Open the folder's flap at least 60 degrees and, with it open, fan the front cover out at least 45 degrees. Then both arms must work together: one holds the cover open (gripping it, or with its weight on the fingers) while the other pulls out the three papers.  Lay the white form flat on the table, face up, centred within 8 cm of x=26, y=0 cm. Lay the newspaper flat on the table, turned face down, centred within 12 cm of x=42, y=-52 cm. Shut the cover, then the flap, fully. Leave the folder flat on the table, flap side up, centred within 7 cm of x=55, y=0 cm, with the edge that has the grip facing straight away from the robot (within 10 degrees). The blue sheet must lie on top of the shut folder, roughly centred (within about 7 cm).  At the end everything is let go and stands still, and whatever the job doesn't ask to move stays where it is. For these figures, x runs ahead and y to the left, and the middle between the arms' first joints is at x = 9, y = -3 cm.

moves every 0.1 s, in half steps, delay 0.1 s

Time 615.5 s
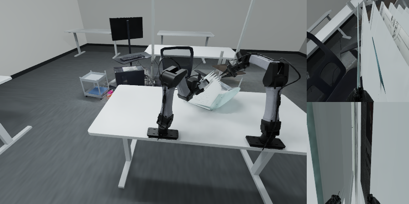C533 R640617527445571544557570458019 L596623508558503581561565454002

R493514505 L506524502489502507499
R493514502 L504526501492502506499
R494510500 L501526498492502506499
R497504497 L501526498492502506499
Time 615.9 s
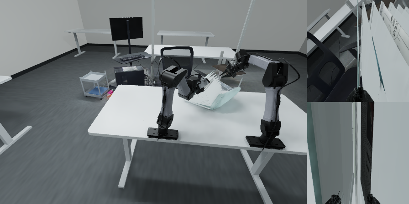C533 R640619528445571543557570457019 L597623509558503581561565454002

L503526497492502506499
L503524497493502505499
L501524496493502505499
L501522496493502505499
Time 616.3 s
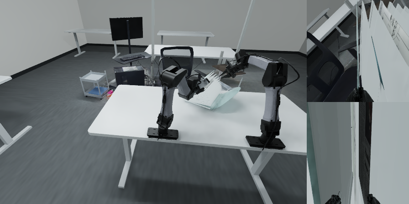C533 R640619528445571543557570457019 L597623509559504581560565453002

L500520497495502503499
L500518497495502503499
L500518497
L500518497
L500516497
L500516497
L500514497
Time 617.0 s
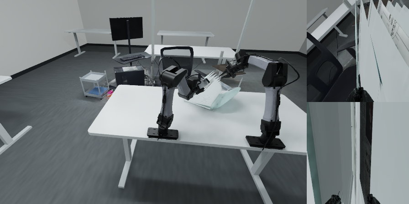C533 R640619528445571543557570457019 L597623509559505581560565452002

L500514497
L500512497
L500512497
L498510499
L498510499
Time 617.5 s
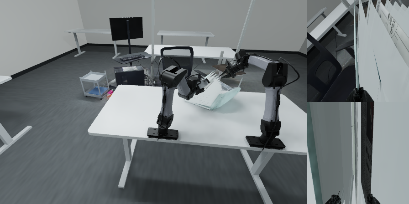C533 R640619528445571543557570457019 L597624509559506580559565452002

L500508500
L500508500
L500506500
L500506500
L500506500
L500506500
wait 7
R483524514
R465550528500502503500
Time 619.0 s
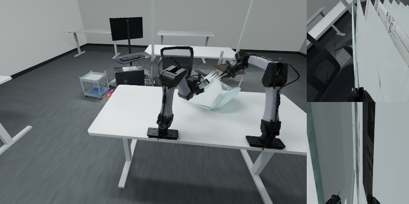C533 R639619528444571543557570457019 L597624509559506580559564451002

R452568541503502503514
R446578551505502504514
R452576559504502501508
R459572560506504500500
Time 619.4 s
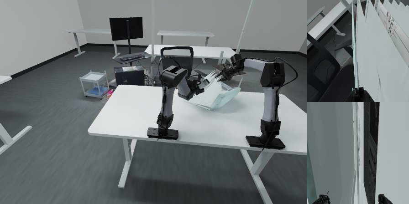C533 R631628531442570541556571458033 L597624509559506580559564451002

R465566557507504498500
R465558554508504496500
R477546543505504497500
R490536533504504495500
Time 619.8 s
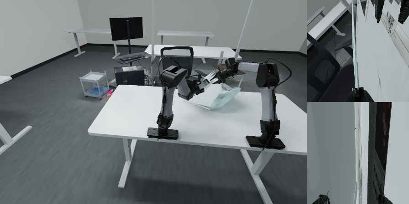C533 R625635535440569541555572459033 L597624509559506580559564451002

R499524528504506495500
R502516525504506495500
R503516524504506495500
R502518523504504495500
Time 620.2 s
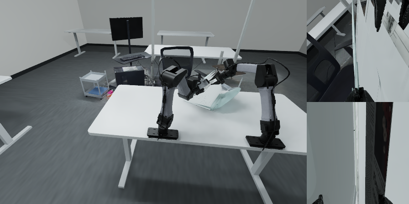C533 R625636536441569542555572458033 L597624509559506580559564451002

R502516520504504495500
R500510516
R498500509
R498490506
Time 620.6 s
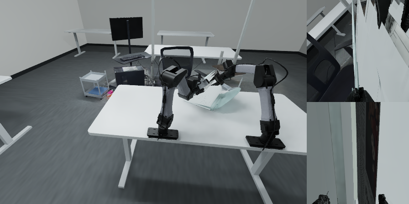C533 R626639538443570543556571458033 L597624509559506580559564451002

R497488503
R499490502
R500496500
hold
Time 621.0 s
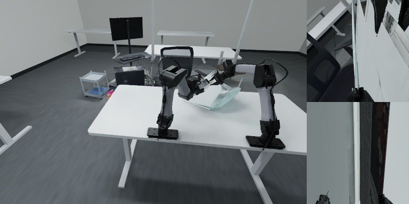C533 R625638539443570544556572459033 L597625509559506580559564451002

hold
R500498500500498500468
R500498500500498500468
R498498499499500502488
R501508496
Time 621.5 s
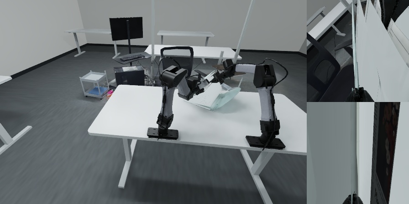C533 R625637540443569545556573460001 L597625509559506580559564451002

R501510493
R501510493
R502508494
R502508494
R515484479497496500500
R528458466499494502500
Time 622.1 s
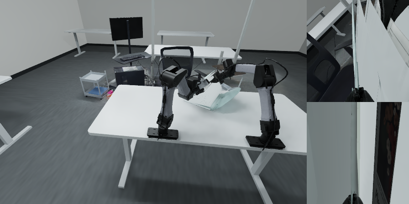C533 R625637540443569545556573460001 L597625509559506580559564451002

R554424446499494502500
R574390429503492503500
R595362416505494504500
R599352408507494504500
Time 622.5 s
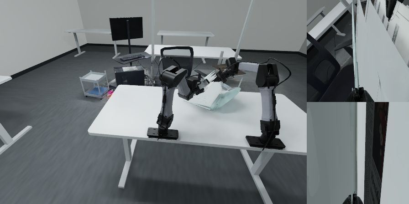C533 R633628534442568544555573460001 L597625509559506580559564451002

R591360402508492506500
R585368399509488508500
R588374399508494509500
R597378399508500509500
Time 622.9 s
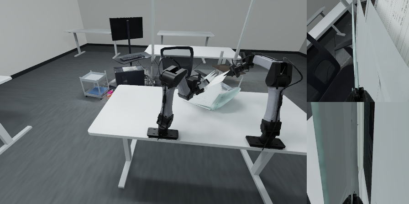C533 R650612524440566545553575460001 L597625509559506580559564451002

R565412368505502507500
R528446343503502505500
R485482320499502504500
R464500323497502503500
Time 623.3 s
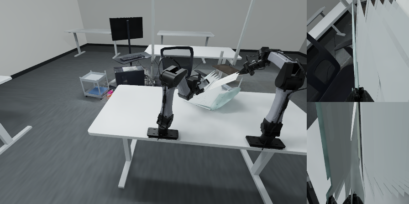C533 R659605501442566548549575456001 L597625509559506580559564451002

R446510344
R431516362500502500500
R423520377503504497500
R427520388505510494500
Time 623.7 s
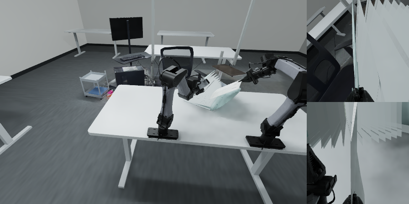C533 R646610476441568544550573455001 L597625509559506580559564451002

R436522396508516494500
R441520405508522494500
R442518411511524496500
R441514418513524500500
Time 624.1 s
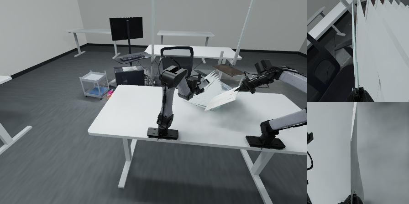C533 R633615457442570542555572457001 L597625509559506580559564451002

R427514409515512504500
R417512403513502509500
R421530420514492512500
R430546443514490517500
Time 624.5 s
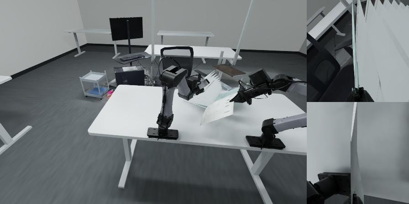C533 R616622433437570533563571469001 L597625509559506580559564451002

R452572498515498526500
R457578532519500537500
R461576559522502545500
R456566567527500549500
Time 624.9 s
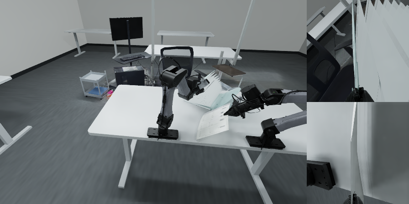C533 R613644432435568534561573470001 L597625509559506580559564451002

R452544559528498547500
R460548544526496540500
R472526526519496527500
R488508514511496518500
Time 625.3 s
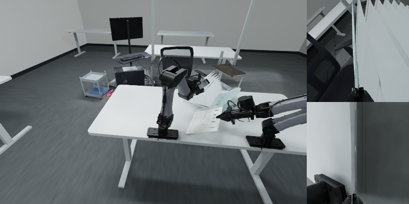C533 R606653441423548541543588479001 L597625509559506580559564451002

R499496504506498508500
R506500500
R506500500
R506500500
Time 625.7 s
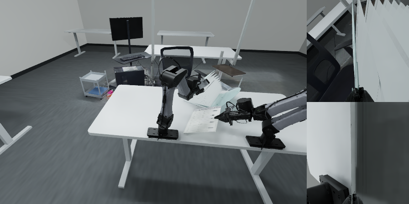C533 R605653441422547541542588480001 L597625509559506580559564451002

R506500500
R504500501
hold
hold
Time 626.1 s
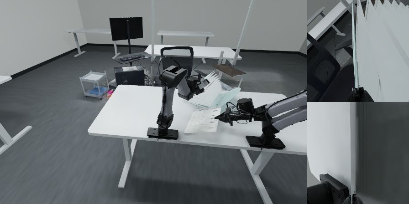C533 R606654441421546541542589480001 L597625509559506580559564451002

hold
hold
hold
hold
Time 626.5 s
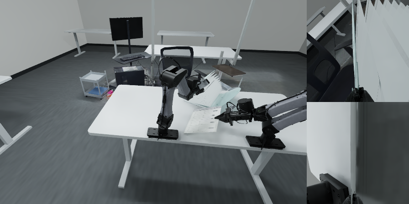C533 R606654441421546541542589481001 L597625509559506580559564451002

R507522498498500493530
R514544496493500486530
R516560493490500478520
R516562493487500476500
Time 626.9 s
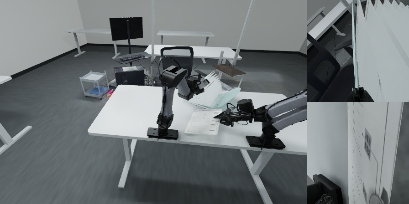C533 R608659441424551540547586479030 L597625509559506580559564451002

R516558490486500473500
R518558489486500470500
R531544479485498469500
R540526471486494470500
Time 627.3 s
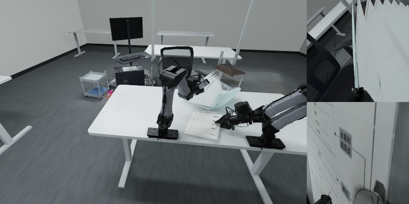C533 R612669438433565535559576473030 L597625509559506580559564451002

R546474476490494478500
R547432479492492485500
R547392488492492488500
R553380484490488484500
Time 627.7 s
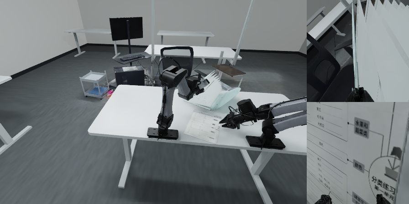C533 R619654438433566536561575475030 L597625509559506580559564451002

R553382490489488482500
R552386494487486484500
R546400526486492488500
R536406554488498492500
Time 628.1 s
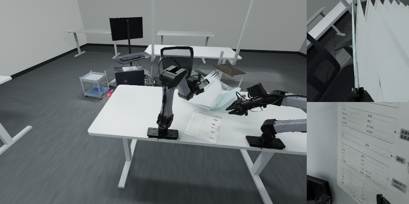C533 R627633445437567538562574473030 L597625509559506580559564451002

R524414583490500497500
R514414598493500502500
R509408610498498506500
R508406614501496508500
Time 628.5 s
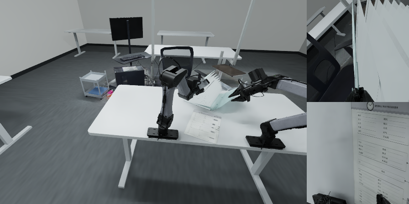C533 R631623462440570539561571466030 L597625509559506580559564451002

R518418618502496510488
R528428618505496510488
R542450620502498510493
R551466622501500508500
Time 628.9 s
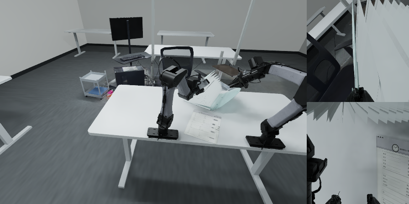C533 R638612485440567543558574466019 L597625509559506580559564451002

R561480623499502510500
R567484625498504512500
R555496620497506510500
R540506613495506509500
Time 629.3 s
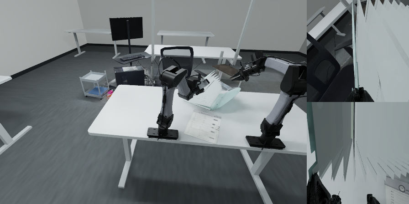C533 R651611508441565548553576462019 L597625509559506580559564451002

R494530587494502508500
R457546569495500506500
R430556561499496507500
R412560567506494505500
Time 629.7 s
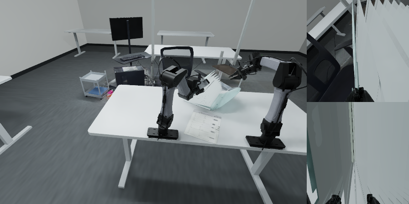C533 R650617518441565547552576460019 L597625509559506580559564451002

R435552552503496503500
R465538538
R489516528
R493508520
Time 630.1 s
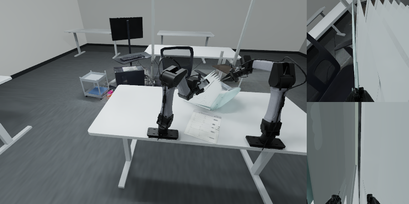C533 R643622523439564546552577463019 L597625509559506580559564451002

R491512516
R493512515
R492512512
R491512508
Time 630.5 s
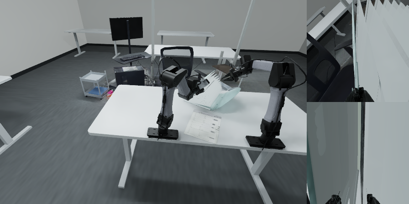C533 R643623524439564547552577462019 L597625509559506580559564451002

R492506504
R495498503
R499494502
R502494501
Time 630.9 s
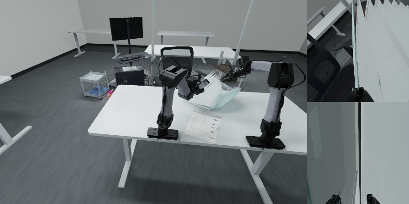C533 R642624525439564547551577461019 L597625509559506580559564451002

R500494503
R500496503
R502496501
R502496501
R499494502
R502496501
R500496500
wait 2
R487522512499502502500
R472544524
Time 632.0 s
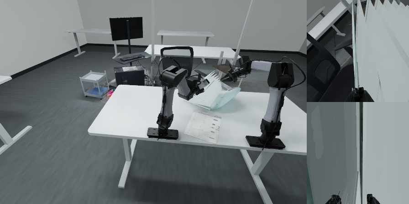C533 R642624525439564547551577462019 L597625509559506580559564451002

R459564533
R452576535499502502500
R453578534499504502515
R456574533499504502515
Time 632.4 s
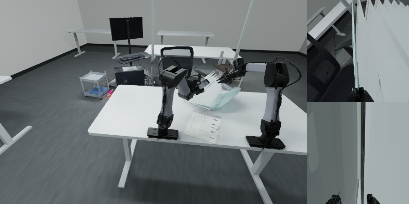C533 R634632530438564547551577462025 L597625509559506580559564451002

R457566535502504501508
R460560534
R463550531
R467542530
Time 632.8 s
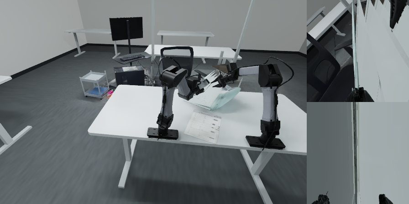C533 R627642535438564546551577461033 L597625509559506580559564451002

R467532530
R466522534506500500500
R475510526507500501500
R487504518
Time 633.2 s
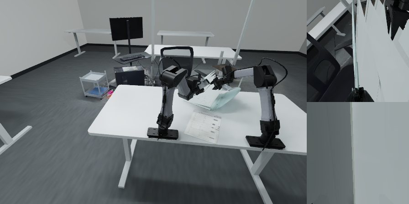C533 R622648539438564546551577462033 L597625509559506580559564451002

R498500509
R499500507
R500502506
R500502506
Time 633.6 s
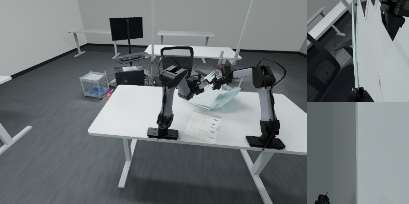C533 R622648539438563547551578462033 L597625509559506580559564451002

R500502503
hold
R500504500
R500506500
